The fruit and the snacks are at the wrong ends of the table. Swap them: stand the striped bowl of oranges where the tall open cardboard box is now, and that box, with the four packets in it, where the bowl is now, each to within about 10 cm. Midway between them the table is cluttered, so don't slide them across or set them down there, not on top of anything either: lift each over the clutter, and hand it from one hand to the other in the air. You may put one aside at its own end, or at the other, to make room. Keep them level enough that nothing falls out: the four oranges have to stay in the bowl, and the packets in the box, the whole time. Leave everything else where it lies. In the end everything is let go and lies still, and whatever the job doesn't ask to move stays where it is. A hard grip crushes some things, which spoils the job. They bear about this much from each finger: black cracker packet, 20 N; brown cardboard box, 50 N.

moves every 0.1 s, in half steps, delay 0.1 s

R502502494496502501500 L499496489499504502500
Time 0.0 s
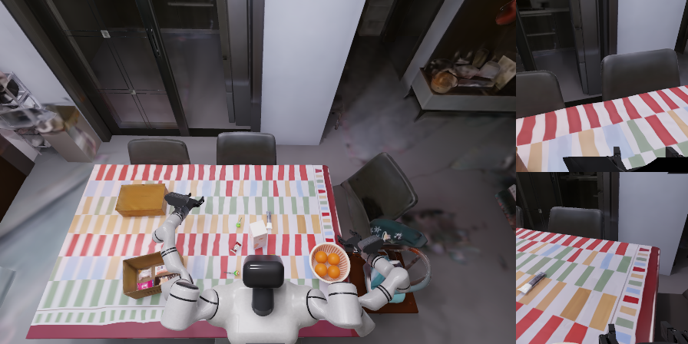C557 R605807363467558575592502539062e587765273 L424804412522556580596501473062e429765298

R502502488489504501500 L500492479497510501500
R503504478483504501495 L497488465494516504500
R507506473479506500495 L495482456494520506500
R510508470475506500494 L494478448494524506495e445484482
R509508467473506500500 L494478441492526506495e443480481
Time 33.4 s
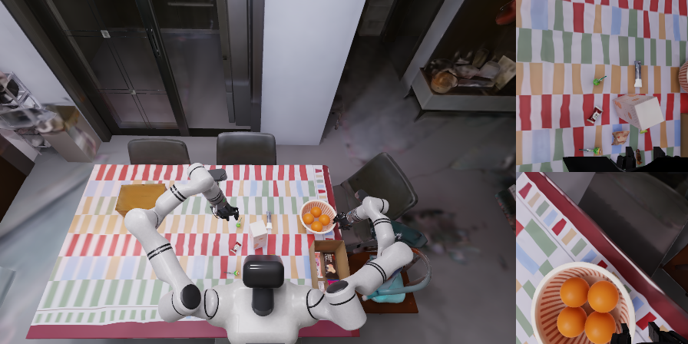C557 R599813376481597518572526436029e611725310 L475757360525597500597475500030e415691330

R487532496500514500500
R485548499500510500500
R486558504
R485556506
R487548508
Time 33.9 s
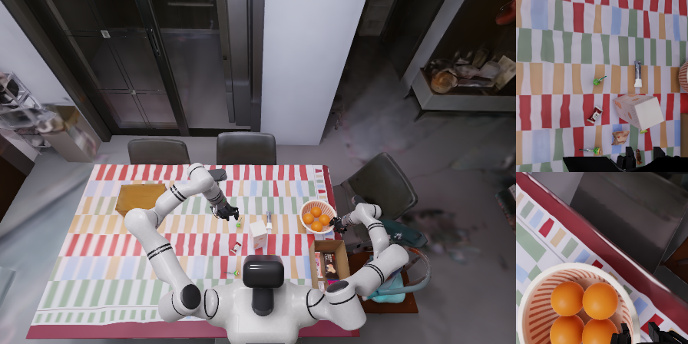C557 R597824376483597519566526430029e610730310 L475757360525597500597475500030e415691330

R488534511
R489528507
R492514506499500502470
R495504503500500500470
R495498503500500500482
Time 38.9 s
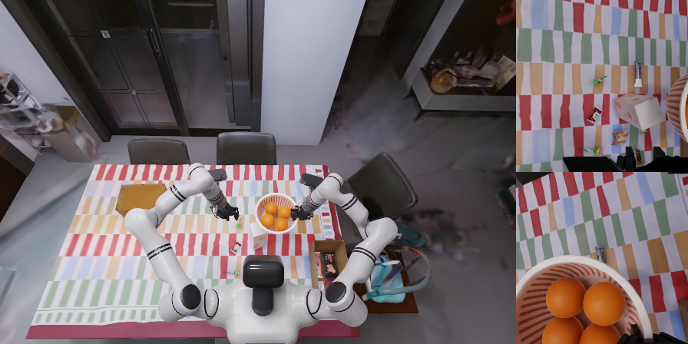C557 R539774366474597505596526486005e596710329 L475757360525597500597475500030e415691330

R457502490498488499496
R457504490499486497496
R450504486500484500496
R461504489500488500496e470512513
R473504493500490500496
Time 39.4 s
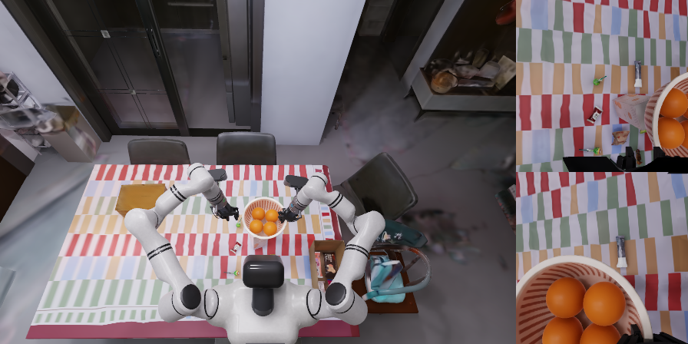C557 R527774364474597501597526498005e588710334 L475757360525597500597475500030e415691330

R477502493498492499496
R483502494498494499496
R485504495
R487504494501496498496
R489504496
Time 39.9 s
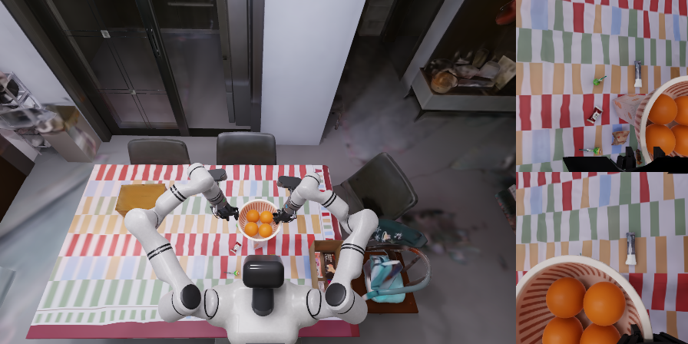C557 R522774363474597500596526503005e584711336 L475757360525597500597475500030e415691330

R488504498500496500496
R490504499
R490502497500496500496
R494502498
hold
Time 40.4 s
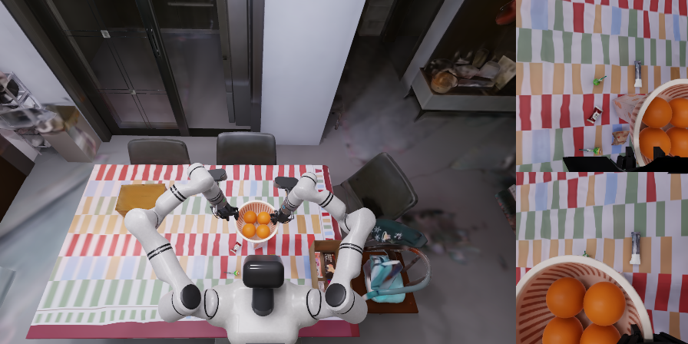C557 R519774362474596499596526506005e582711336 L475757360525597500597475500030e415691330

R501504498
R501504498
R500504500
hold
hold
hold
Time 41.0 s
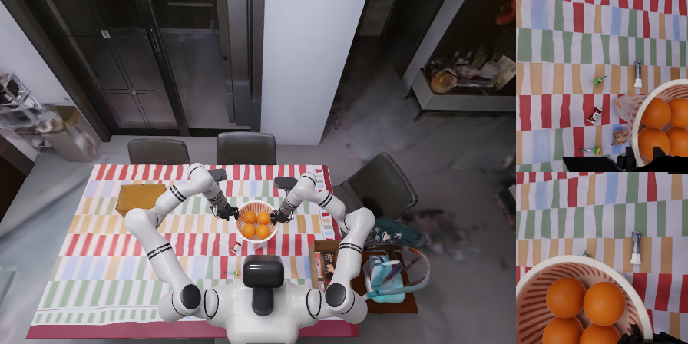C557 R519774362474597499596526507005e582711337 L475757360525597500597475500030e415691330

hold
L503518505498500499500
L503536511494500500500
L506550506494500500500
L513548500
L511542497
L509534499
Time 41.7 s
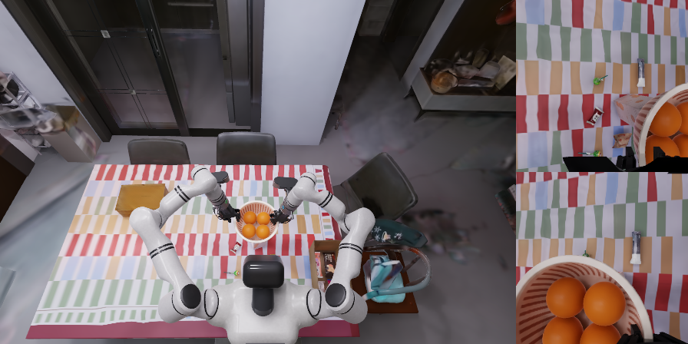C557 R519774362474597499596526507005e582711337 L476765362525597498597475501030e416696332

L504520499
L504518499
L504518499
L505520497
L505516497
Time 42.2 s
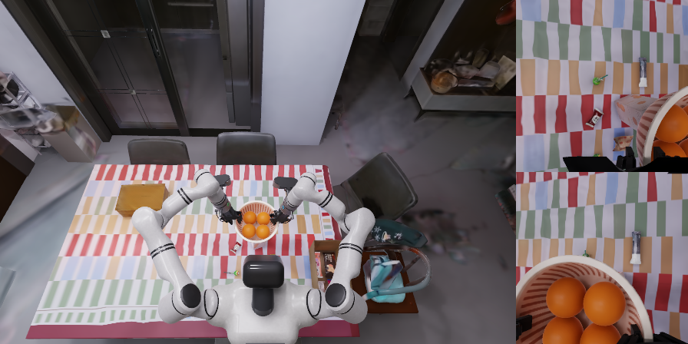C557 R519774362474597499596526507005e582711337 L478770362525597497597475501030e416698332

L505516497
L504516499
L503516499
L501510498500500500470
L501504498500500500470
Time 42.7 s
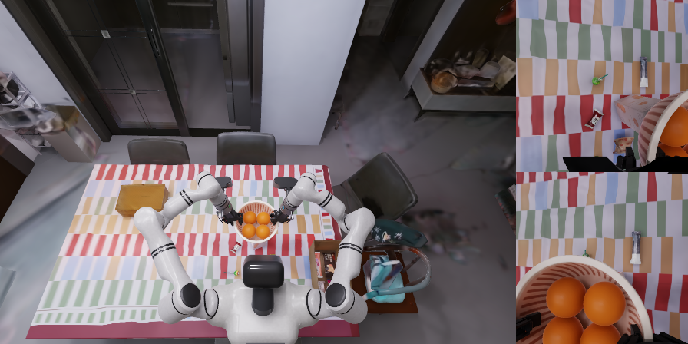C557 R519774362474597499596526507005e582711337 L478774362525597497597475501024e417700333

L501502498500500500482
R504500499 L499502497497500501495
R504500499 L499502497497500501495
R504500499 L499500497499502502495
hold
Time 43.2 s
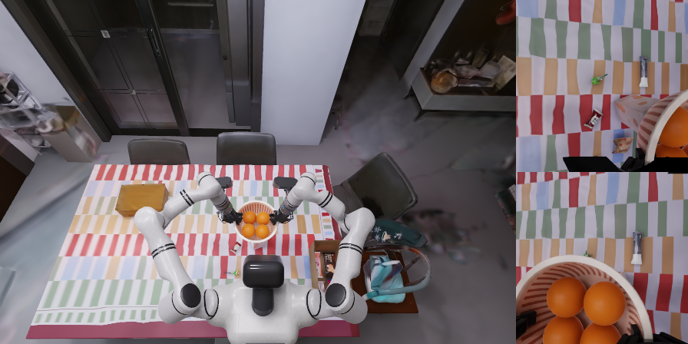C557 R519774362474596499596526507005e582711337 L479774362526597497597474501005e417701333

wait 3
R502502501501502498525
R502502501499502497525
R502502501498500499519
L511496506
R497500497 L507496504
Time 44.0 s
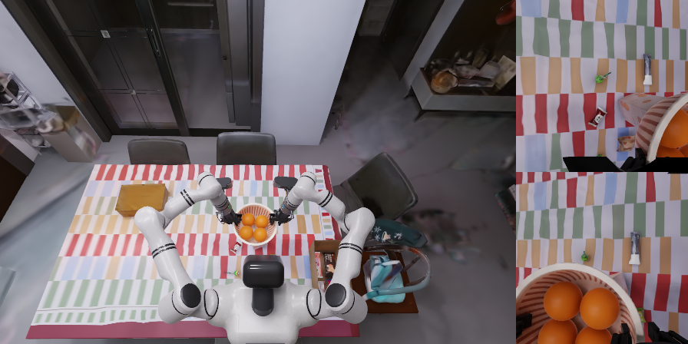C557 R520774362474597499596526506028e581711337 L478775361524597496597476500006e417700333

L504498501
hold
R503482499
R508462501
R516440503
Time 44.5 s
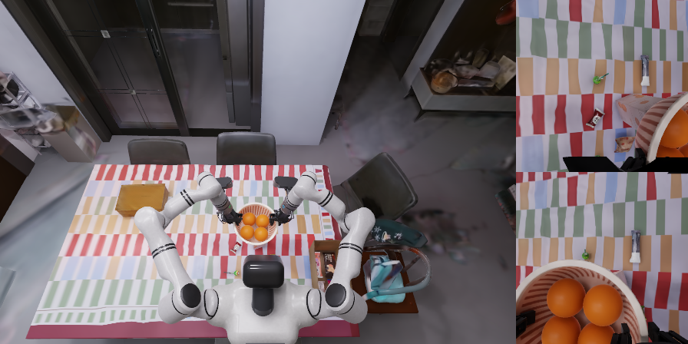C557 R520772362474597498596526506028e581710337 L478774362525597497597475500006e417700333

R522430503
R518442504
R530454504 L482500496500498500495
R546456500 L463500490500496500495
R563468501 L440502485500494500495
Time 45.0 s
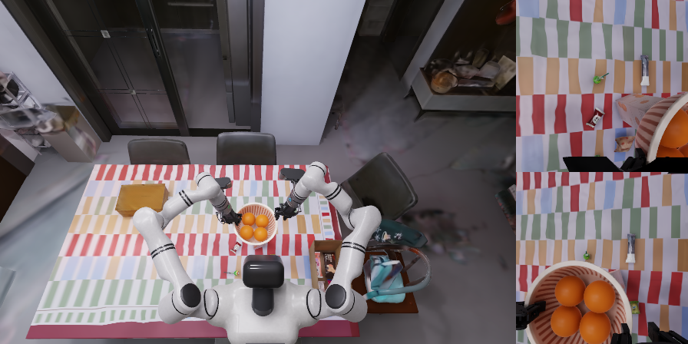C557 R525758362474596498596526507028e583702336 L477774361525597497597475501006e415700332

R571484502 L430500483500494500495
R557494500 L443500488
R542496499 L443500488499494502495
R538496500e531486481 L437500481500494500495
R534498500e527482481 L440502485
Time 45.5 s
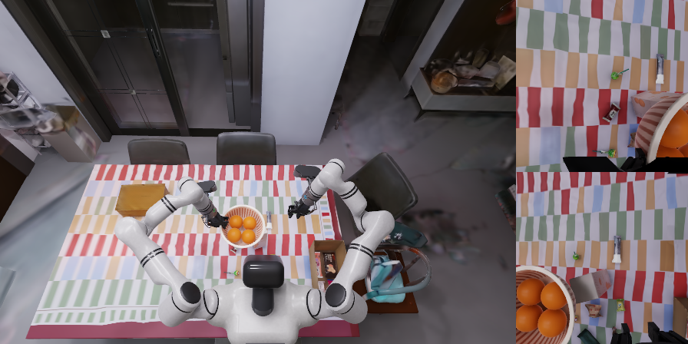C557 R538755362474597498596526507028e591700332 L462774357526597498597474505006e404699323

R518496504 L440502485499494502495
R506498502 L437500481500494500495
L444502484
L444502486499494502495e472504463
L439500482500496500495e470504457
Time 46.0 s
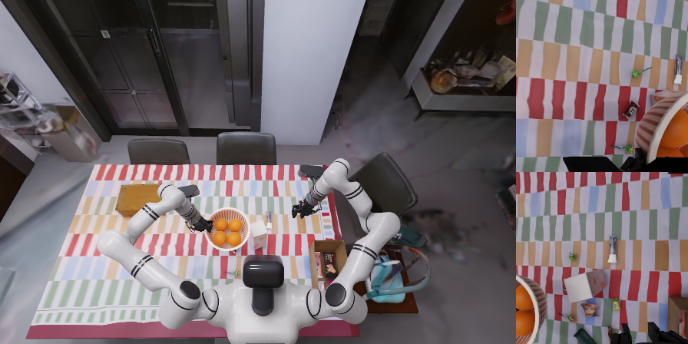C557 R541755362474597498596526506028e594698330 L448774354525597500596475509006e395698313

L445504482
Re506488494 L445504480497494501495
Re506486494 L443500481498494499495
L449504483497494501495
L451506482497494501495
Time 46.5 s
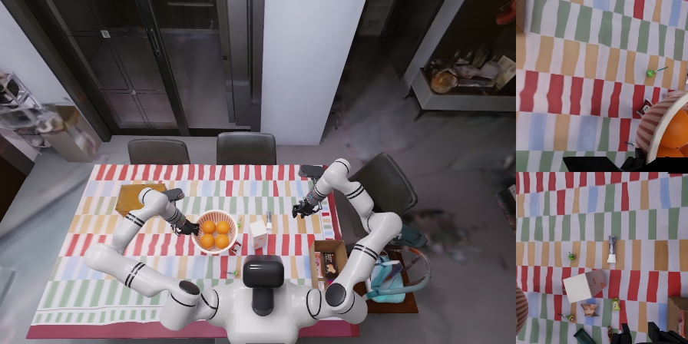C557 R541755362474597498596526506028e594696329 L434774350525597500596475513006e389697303

L444506479500494500495
L426510474499492502495
L429510473498492499495
L432514471498490499495
L432516469497490501495
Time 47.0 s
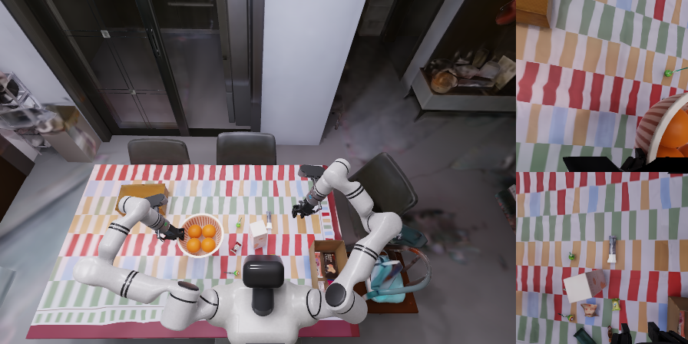C557 R541755362474597498596526506028e594696329 L419776345526597502595474517006e386696292

L433518468497490501495
L435520468498490499495
L461514477498494499495
L462518475498492499495
Re504490495 L452522472500492500495
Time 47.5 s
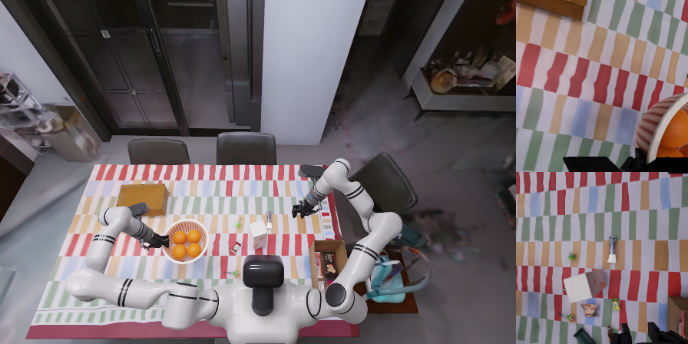C557 R541755362474597498596526506028e595696329 L405780339525597504594475524006e384695283

Re504490495 L453522470496492501495e495516477
L459524470496494501495e495520477
L457532469499492497495
L452536459496490499495
L455538462498490499495
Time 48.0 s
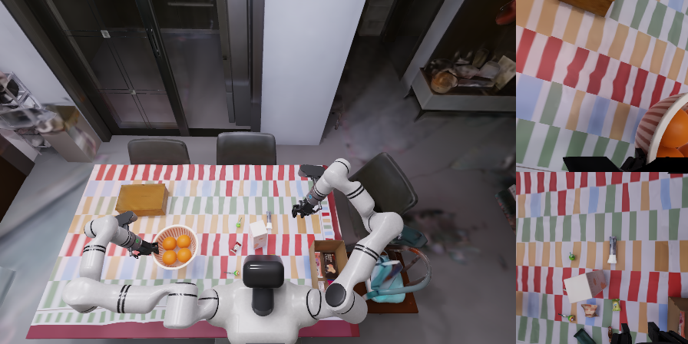C557 R541754362474597499596526506028e595695329 L393786333524597505592475530006e384699277

L459542464500490500495
L455548458498488499495
L471532467497492497495
L473534468497492497495
L469542465499490497495
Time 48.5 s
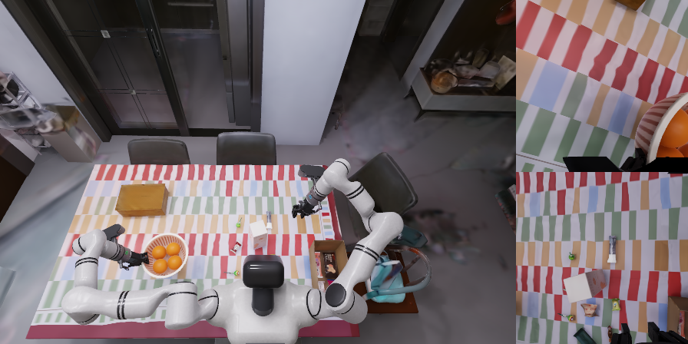C557 R541755362474597498596526506028e595695329 L382795326524597508589475538006e383703272

L462552454498488499495
L476538465496492499495
L477538467496492499495
L471544465499492497495
L469548460499490497495
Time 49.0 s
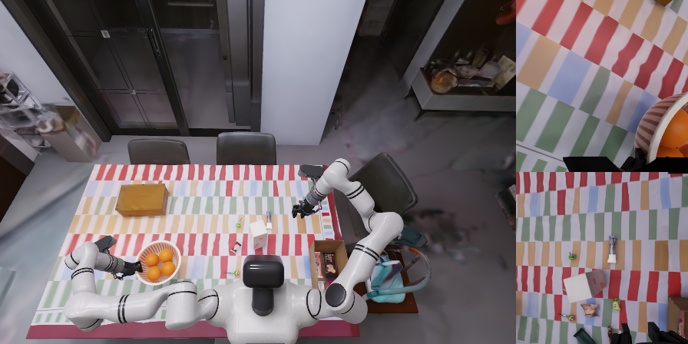C557 R541755362474597498596526506028e595695329 L373804319523597510586475545006e383709269

L474554462497490497495
L478558470499492497495
L488562477
L499558485
L506536494499500497495
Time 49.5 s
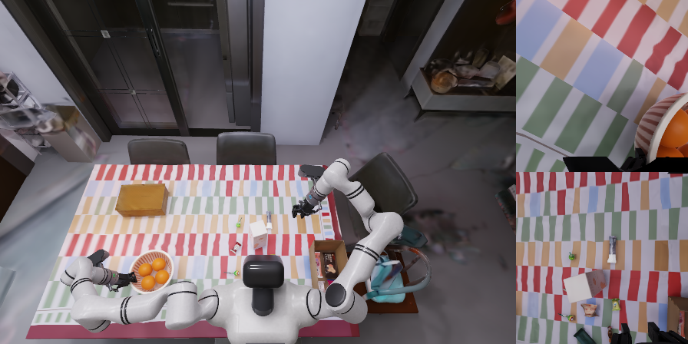C557 R541755362474597498596526506028e595695329 L365818311522597511583476551006e384718269

L509530499
L509532499
L510534495
L510524495
L509518497
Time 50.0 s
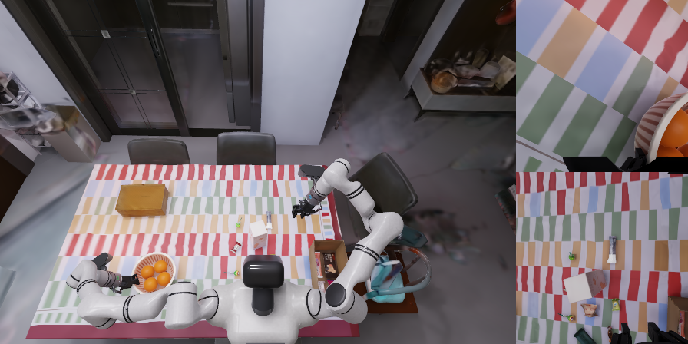C557 R541755362474597498596526506028e595695329 L365826311522597512582476551006e385723271

L508516496
L508516496
L508514496
L508514496
L508514494
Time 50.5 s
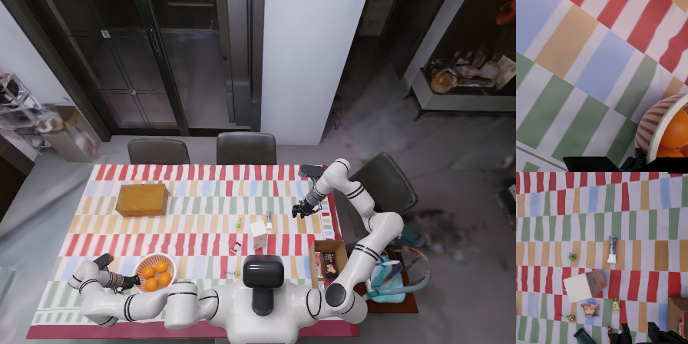C557 R541755362474597498596526506028e595695329 L365829311522597512582475552006e386726272

L510514495
L510510495
L508506494
L508504494
L508504494
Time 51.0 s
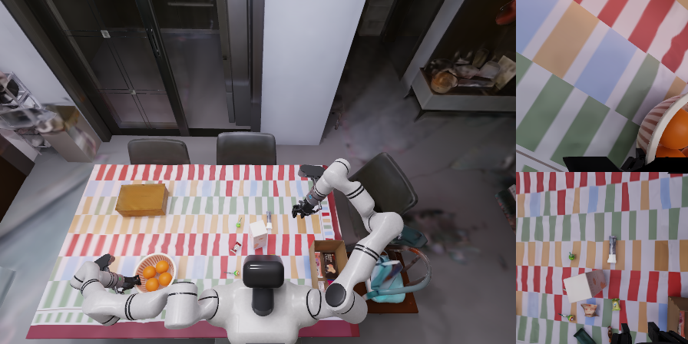C557 R541755362474597498596526506028e595695329 L365831312522597512582475551005e386727273

L508502494
L508502494
L506502494
L506502496
L503500497
hold
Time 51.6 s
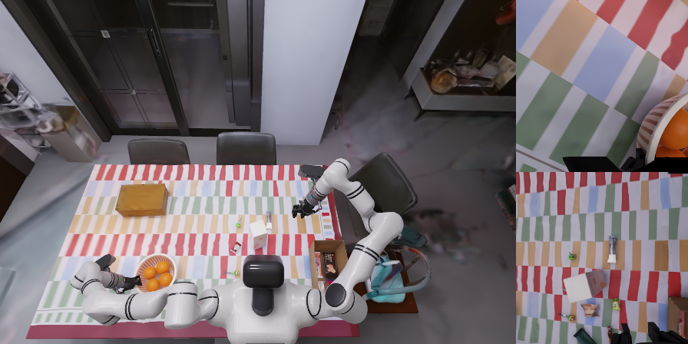C557 R541755362474597498596526506028e595695329 L366831311522597511582475551004e386727273

hold
L501500498498500499525
L501500498498500499525
L497500501500500500520
L496502501500500500505
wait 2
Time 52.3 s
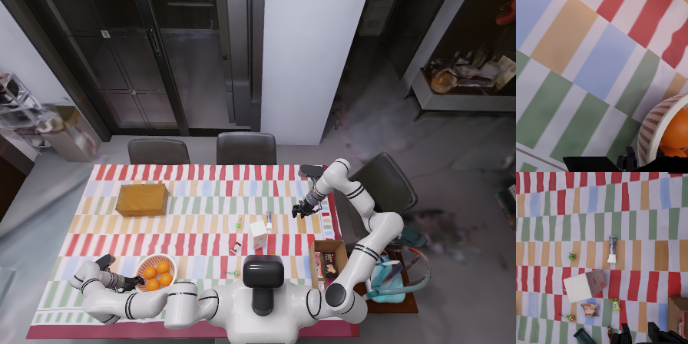C557 R541755362474597498596526506028e595695329 L366831311523597510582475551028e386727274

hold
L497484497
L493470496
L484446493
L478430491
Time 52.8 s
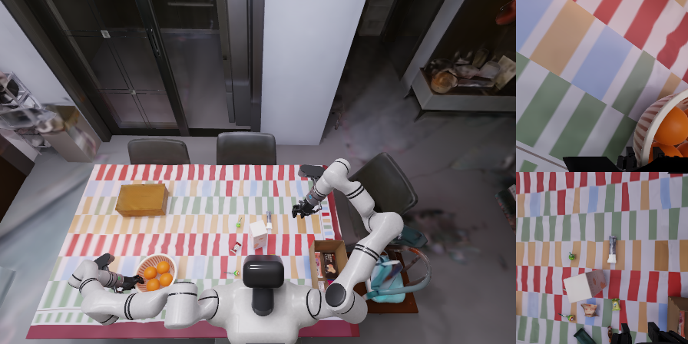C557 R541755362474597498596526506028e595695329 L366827311524597510582474551028e385725273

L474422489
L476422490
L480438491
L484450493
L491474495
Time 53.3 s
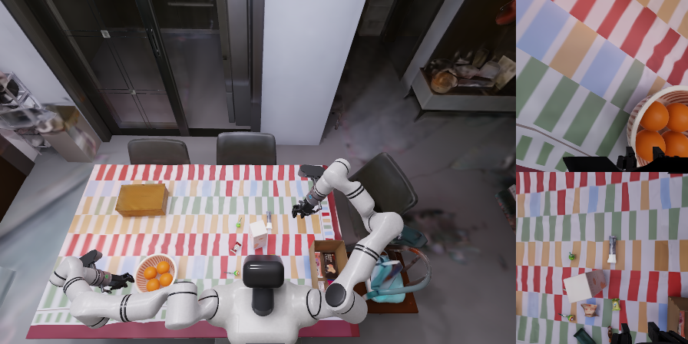C557 R541755362474597498596526506028e595695329 L362810309524597510582474551028e384715271

L494490498
hold
hold
hold
hold
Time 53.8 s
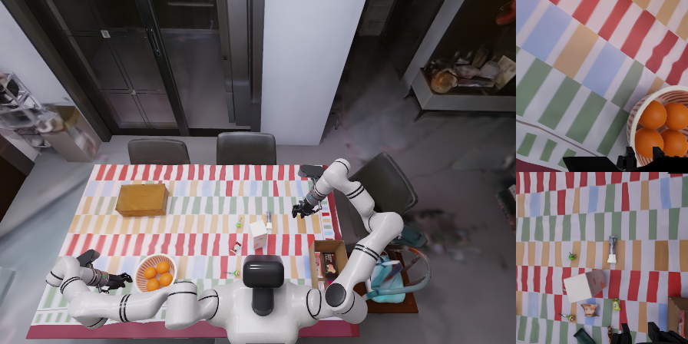C557 R541755362474597498596526506028e595695329 L361808309523597510582475551028e383713270

hold
hold
hold
hold
hold
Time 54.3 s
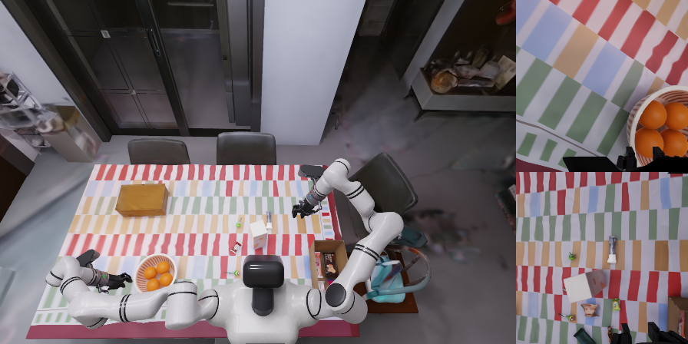C557 R541755362474597498596526506028e595695329 L361808308523597510582475551028e383713270

hold
hold
hold
hold
hold
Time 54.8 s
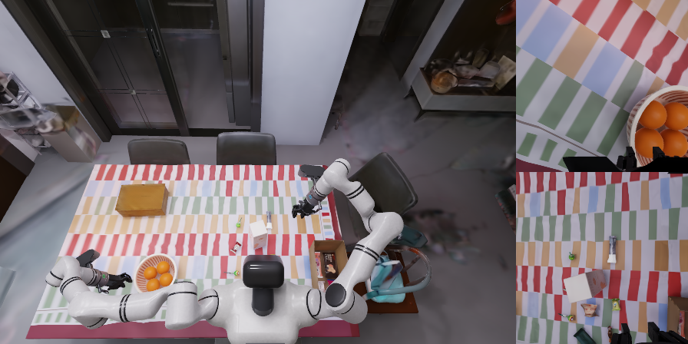C557 R541755362474597498596526506028e595695329 L361808308523597510582475551028e383713270

done
